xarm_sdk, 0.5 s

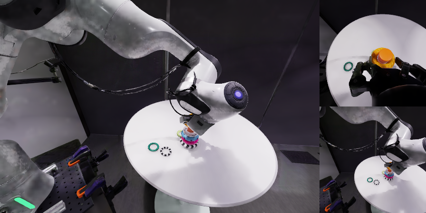R 651 -246 157, 44 54 -72, 76 -65 -2, 87. Camera 196 -489 514, 60 64 -48, 73 -69 -1
arm.set_servo_cartesian([651.0, -245.8, 156.8, -178.1, -44.0, 48.4])
arm.set_gripper_position(837)

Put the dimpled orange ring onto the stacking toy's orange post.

arm.set_servo_cartesian([655.5, -247.2, 132.5, -179.8, -44.9, 49.8])
arm.set_gripper_position(446)
